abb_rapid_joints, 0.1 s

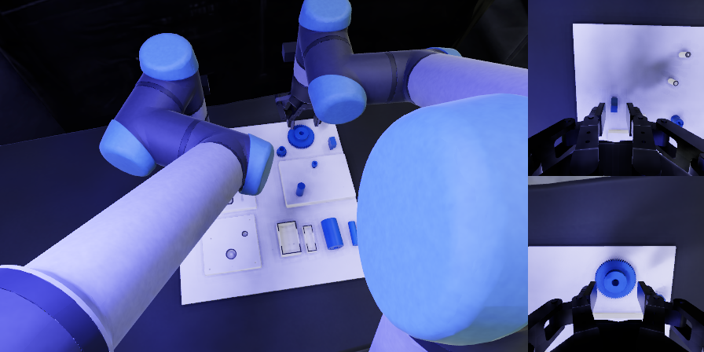R joints -189 -68 108 -130 -90 -2, 576 -207 70, 1 0 -100, -12 -99 0, 47. L joints -215 -67 106 -130 -90 -29, 544 33 71, 0 0 -100, -10 -100 0, 25. Camera 146 8 748, 43 -12 -90, -26 -97 1
T_ROB_R: MoveAbsJ [-189.3,-68.0,108.0,-130.4,-89.9,-2.4], vmax, fine, tool0;
T_ROB_R: g_MoveTo 46.7;
T_ROB_L: MoveAbsJ [-215.1,-67.0,106.4,-129.7,-90.1,-29.4], vmax, fine, tool0;
T_ROB_L: g_MoveTo 24.8;

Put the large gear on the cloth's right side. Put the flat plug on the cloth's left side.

T_ROB_R: MoveAbsJ [-189.4,-67.7,108.4,-130.6,-89.9,-2.5], vmax, fine, tool0;
T_ROB_R: g_MoveTo 47.0;
T_ROB_L: MoveAbsJ [-215.2,-66.7,106.9,-130.1,-90.1,-29.4], vmax, fine, tool0;
T_ROB_L: g_MoveTo 25.0;
